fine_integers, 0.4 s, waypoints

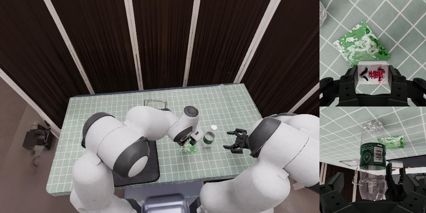R 338 -355 146, 38 78 -50, -90 44 1, 85. L 360 -125 89, 0 -1 -100, -70 71 0, 41. Camera -85 20 1101, 57 0 -82, -2 -100 -2
33799,-35500,14611,-11436,18451,6640,8465,36009,-12485,8908,11886,-29012,91,4089

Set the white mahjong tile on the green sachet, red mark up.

33794,-35499,14610,-11470,18475,6661,8454,36515,-15599,5261,10898,-29385,-32,81
